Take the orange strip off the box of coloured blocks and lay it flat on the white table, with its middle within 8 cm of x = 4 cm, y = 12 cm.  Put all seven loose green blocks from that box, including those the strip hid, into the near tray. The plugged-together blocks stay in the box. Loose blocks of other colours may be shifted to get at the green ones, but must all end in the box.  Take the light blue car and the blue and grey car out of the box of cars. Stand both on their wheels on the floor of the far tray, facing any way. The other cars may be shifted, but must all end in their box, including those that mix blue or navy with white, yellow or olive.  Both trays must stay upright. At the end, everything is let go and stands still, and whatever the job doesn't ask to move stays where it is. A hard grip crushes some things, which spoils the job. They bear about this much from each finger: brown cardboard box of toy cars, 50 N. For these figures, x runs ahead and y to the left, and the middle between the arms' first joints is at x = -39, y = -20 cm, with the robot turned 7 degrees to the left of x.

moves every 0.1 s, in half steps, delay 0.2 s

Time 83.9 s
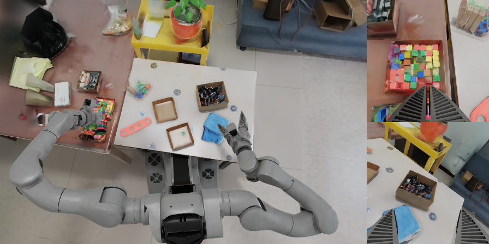C572 R555773343492560580584461537119e620741233 L379818365506593537599500484000e373683269

L496510526504500498500
L496508526504500498500e499514510
L496510524e503512516
L493520515
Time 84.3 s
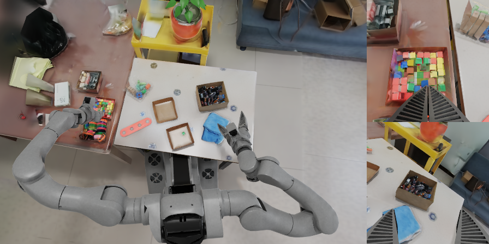C572 R555773343492560580584461537119e620741233 L378819372507591541599500483000e374684273

L496512522
L503508514
L504510502
L506508502
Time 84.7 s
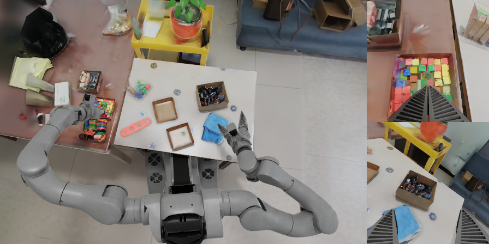C572 R555773343492560580584461537119e620741233 L376822374506591540599501483000e375686277

L506508502
L506506498
L504504494
L504504500
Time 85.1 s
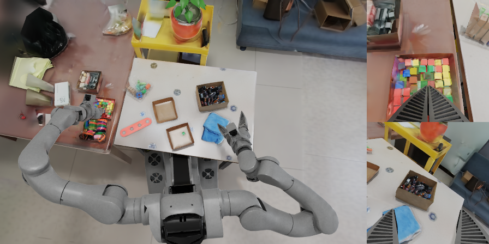C572 R555773343492560580584461537119e620741233 L376823375506591541599501483000e376686278

L505504508
L507504515
L507504517
L505504508
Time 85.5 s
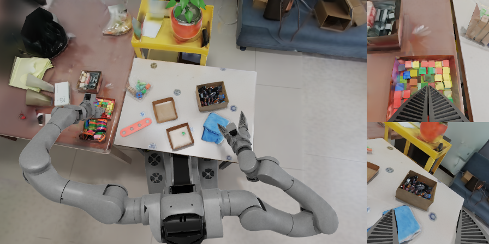C572 R555773343492560580584461537119e620741233 L376823377506591541599500483000e377686280

L504504500
L504496498
L506488498
L511490489
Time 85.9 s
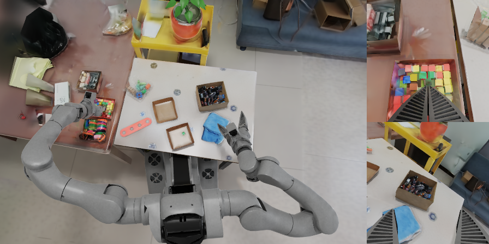C572 R555773343492560580584461537119e620741233 L376823378506591541599500483000e377686281

L518494479
L518496477
L516494479
L516494477
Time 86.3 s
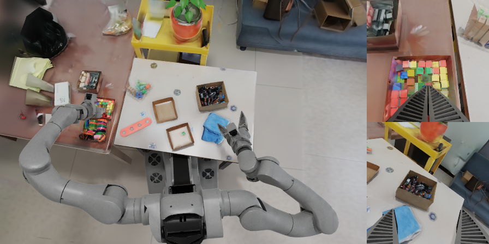C572 R555773343492560580584461537119e620741233 L378822374507591540599500484000e376686278

L516496479
L511498491
L504502498
L502506500
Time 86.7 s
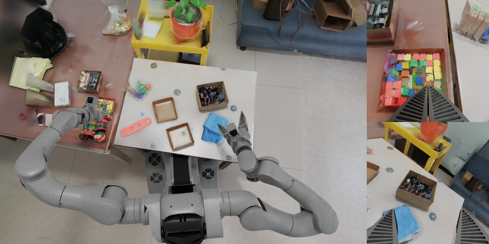C572 R555773343492560580584461537119e620741233 L381822370507591540599500484000e374686274

L502508500
L500506498
L500504496
L502504502
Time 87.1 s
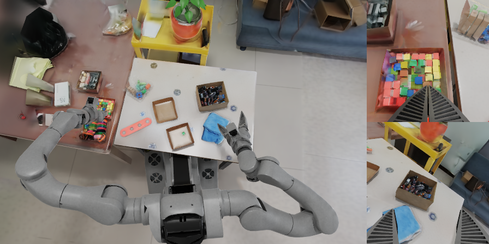C572 R555773343492560580584461537119e620741233 L381823371507591541599500484000e374686274

L501504508
L498504504
L494504498
L490504497
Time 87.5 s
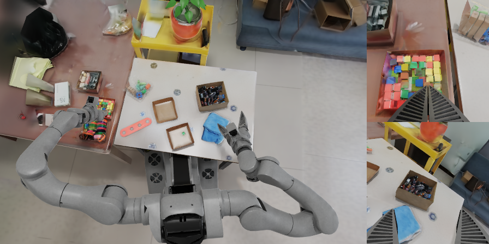C572 R555773343492560580584461537119e620741233 L380823372507591541599500483000e374686275

L486504497
L490504495
L494504496
L496496496
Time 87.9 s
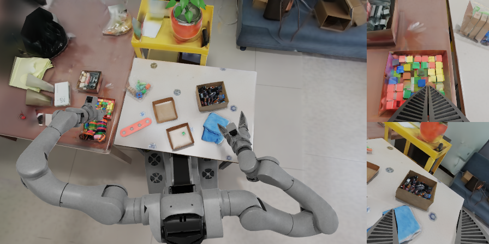C572 R555773343492560580584461537119e620741233 L379823372507591541599500484000e374686275

L498488498
L499488492
L501490490
L501492486
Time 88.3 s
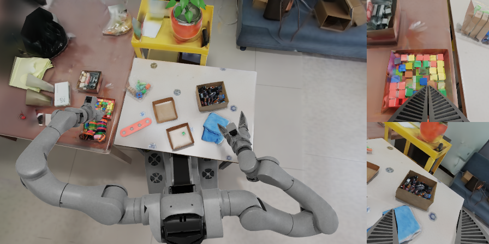C572 R555773343492560580584461537119e620741233 L378822371507591540599500484000e374686274

L503494492
L502494494
L501494492
L501494490
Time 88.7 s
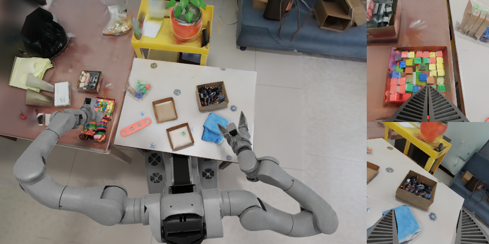C572 R555773343492560580584461537119e620741233 L378821369507591540599500484000e373686271

L503494492
L502494494
L502494496
L501490490
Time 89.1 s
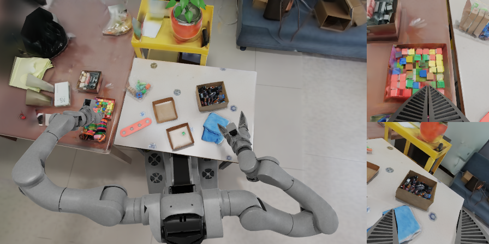C572 R555773343492560580584461537119e620741233 L378821367507591540599500484000e372687268

L499484482
L501482488
L502486500
L502494502
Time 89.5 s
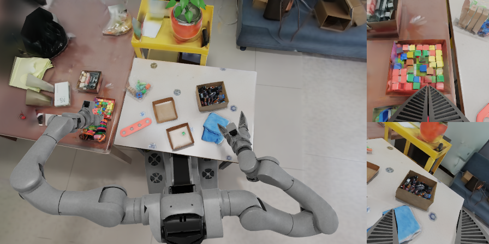C572 R555773343492560580584461537119e620741233 L377819363507591540599500484000e370687264

hold
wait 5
L503502508500500500519
L503504516500500500519
L501506518500498500514
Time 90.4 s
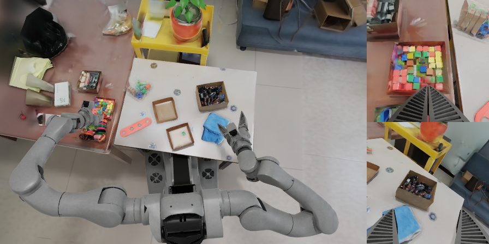C572 R555773343492560580584461537119e620741233 L378818364507591540599500483005e370687264

L501508514
L503508514
L503508514
L501506512
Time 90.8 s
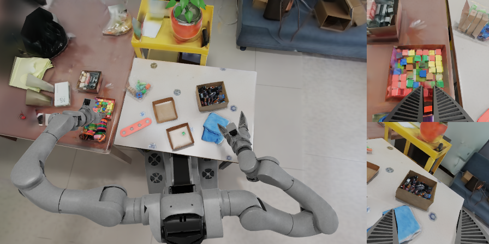C572 R555773343492560580584461537119e620741233 L378819367507591540599500484017e372686268

L501504510
L503504512
L503504512
L503504510
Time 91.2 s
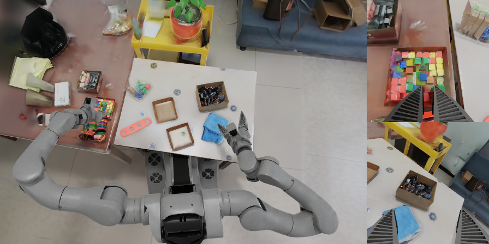C572 R555773343492560580584461537119e620741233 L378820369506591540599501484017e373686271

L503504508
L503502510
L504504506
L504506504
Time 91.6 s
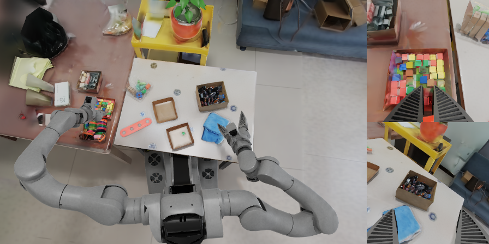C572 R555773343492560580584461537119e620741233 L378821371506591540599501484017e374686273

L504506502
L504506504
L504506504
L502506504
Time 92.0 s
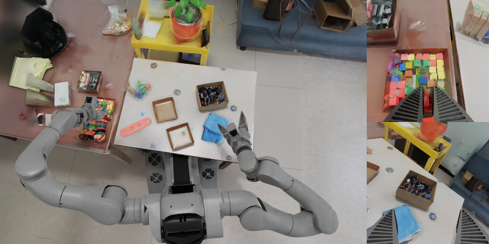C572 R555773343492560580584461537119e620741233 L378822371506591540599500484017e374686274

L502506504
L504506502
L504506502
L502504502
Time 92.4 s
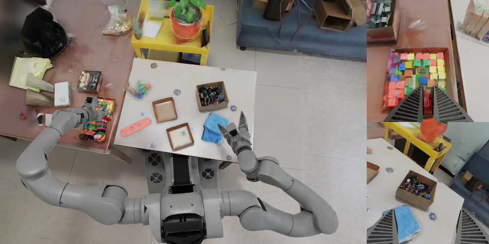C572 R555773343492560580584461537119e620741233 L378824371506591540599501484017e374686275

L502500504
L502500504
L504500502
L504500502
hold
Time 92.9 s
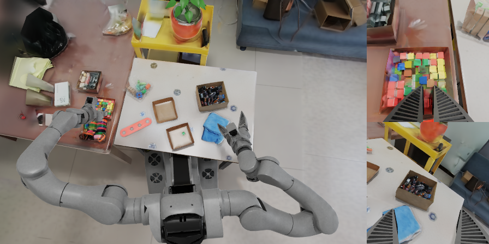C572 R555773343492560580584461537119e620741233 L378824371506591540599500484017e374687275

hold
hold
L500500502500498500495
L500500500500498500495
L498500500502500500494
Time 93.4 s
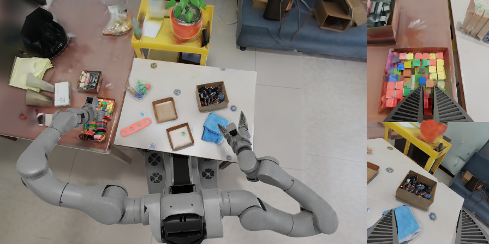C572 R555773343492560580584461537119e620741233 L379824371507591540599499485016e374687275

L498500500500500500495
L500500500500500500495
L500500498500500500495
L500490498500500500507
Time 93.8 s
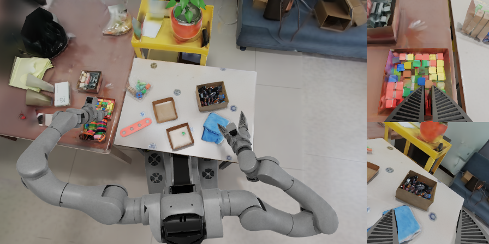C572 R555773343492560580584461537119e620741233 L379824372507591541599500485012e374687275

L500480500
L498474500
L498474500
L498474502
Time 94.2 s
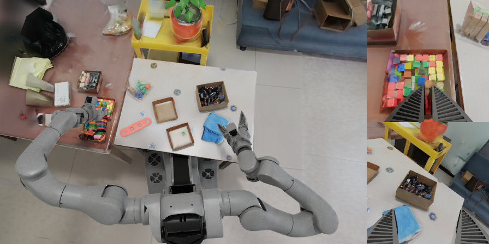C572 R555773343492560580584461537119e620741233 L379821371507591541599499485012e374686274

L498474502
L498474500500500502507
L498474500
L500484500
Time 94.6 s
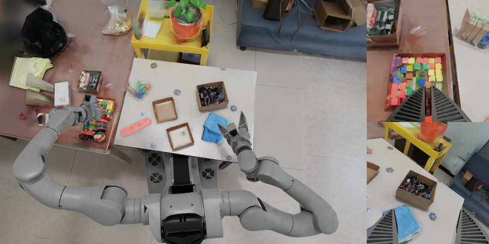C572 R555773343492560580584461537119e620741233 L379816371506591541599500485008e374684272

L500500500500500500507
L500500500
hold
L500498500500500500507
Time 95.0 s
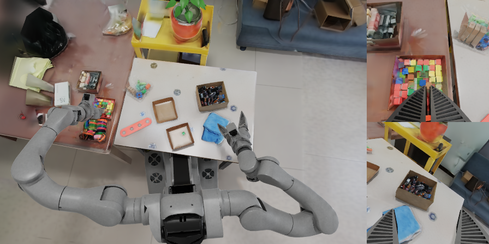C572 R555773343492560580584461537119e620741233 L379814371506591541599500485004e374683271

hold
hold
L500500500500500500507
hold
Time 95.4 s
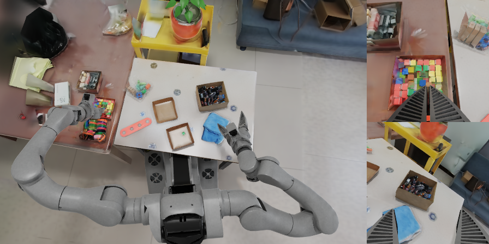C572 R555773343492560580584461537119e620741233 L379814372506591541599500485002e374683271

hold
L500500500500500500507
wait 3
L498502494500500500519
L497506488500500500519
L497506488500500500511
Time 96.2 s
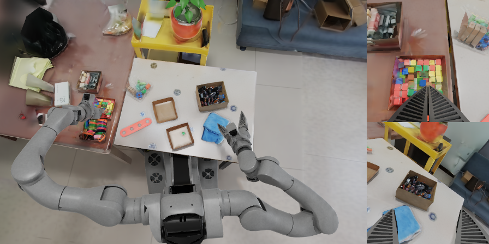C572 R555773343492560580584461537119e620741233 L379814371506591541599500485007e373683270

L497504490
L497504490
L497504492
L497504492
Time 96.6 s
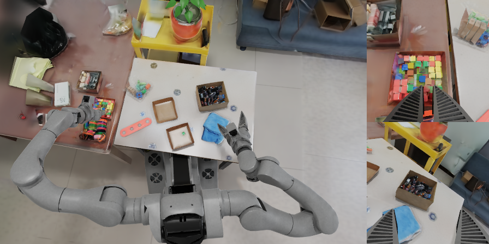C572 R555773343492560580584461537119e620741233 L378815369507591540599499485017e372684268

L497504492
L498504494
L496504494
L496502496
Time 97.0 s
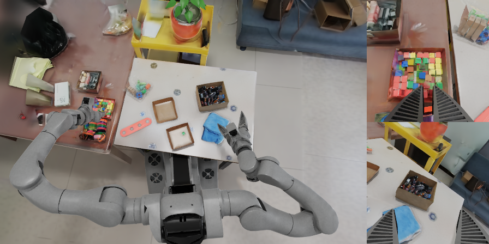C572 R555773343492560580584461537119e620741233 L378816367507591540599499485017e371685266

L498502496
L498502494500502500500
L496504494
L498504494
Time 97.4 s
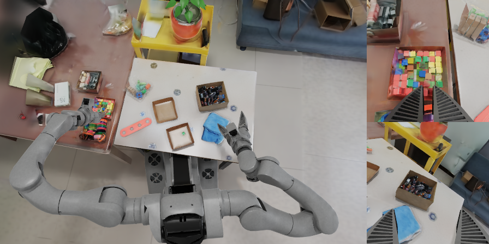C572 R555773343492560580584461537119e620741233 L378817366507591540599500485017e371686265

L498504494
L500502494
L498502494
L498502494
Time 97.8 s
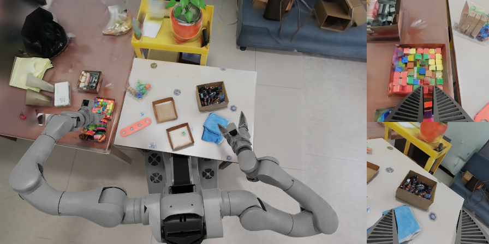C572 R555773343492560580584461537119e620741233 L378817365507591540599499485017e370687264

hold
hold
hold
hold
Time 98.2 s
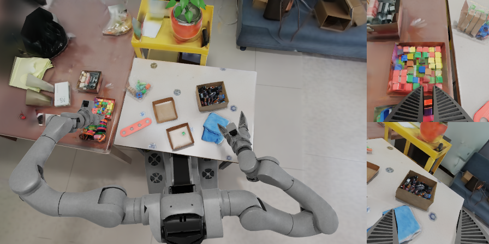C572 R555773343492560580584461537119e620741233 L378818364507591540599499485017e370687263

hold
hold
L499504508502504500500
L501508516502508500500
L501508516500506500500
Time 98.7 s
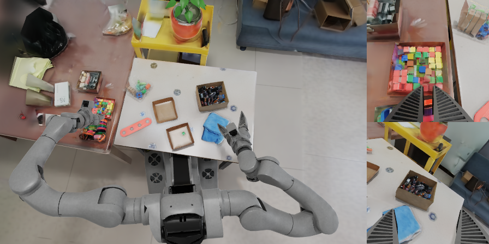C572 R555773343492560580584461537119e620741233 L378818364507591541599500483017e370687264

L499508516500504502500
L501508516500504500500
L505508514500504498500
L503506510500504500500
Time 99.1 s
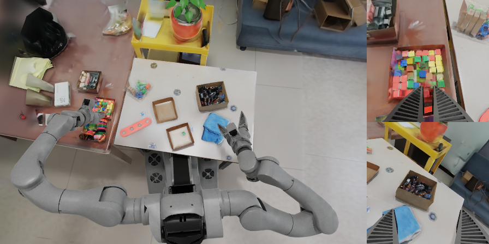C572 R555773343492560580584461537119e620741233 L378819368508591541598501479017e372686268

L503506510
L501504512
L503506510
L505504510
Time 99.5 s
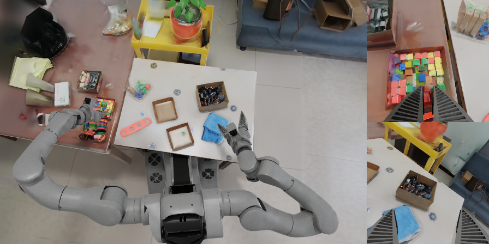C572 R555773343492560580584461537119e620741233 L378820369508591540597501477017e373686271

L503504510
L503504508
L504502506
L504502504
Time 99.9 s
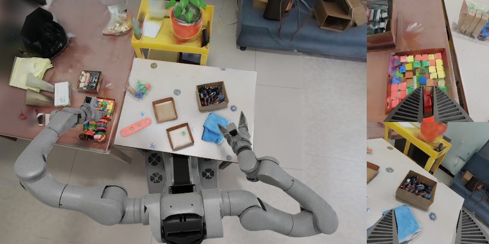C572 R555773343492560580584461537119e620741233 L378821371508591540597501477017e374686273

L504504504
L506506502
L506506502
L504506504
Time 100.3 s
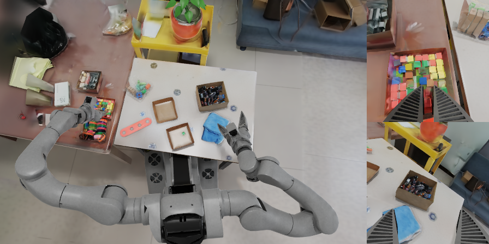C572 R555773343492560580584461537119e620741233 L378822371508591540597501477017e374686274

L504506504
L502506502
L502506504
L502506504
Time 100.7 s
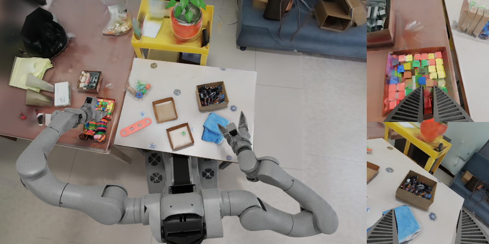C572 R555773343492560580584461537119e620741233 L378823371509591540597501477017e374686275

L504504502
hold
hold
hold
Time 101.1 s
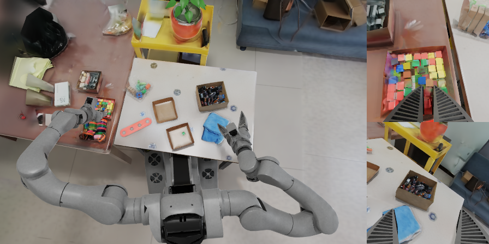C572 R555773343492560580584461537119e620741233 L378824371509591540597501477017e374687275

hold
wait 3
L500498502500500500495
L500500502500500500495
L500500500500500500495
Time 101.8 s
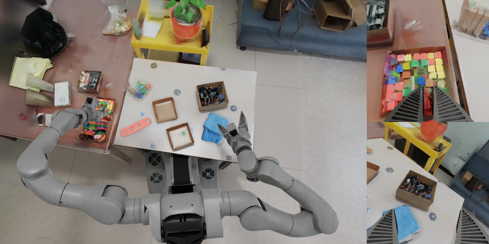C572 R555773343492560580584461537119e620741233 L378824371509591540597501477015e374687275

hold
hold
hold
hold
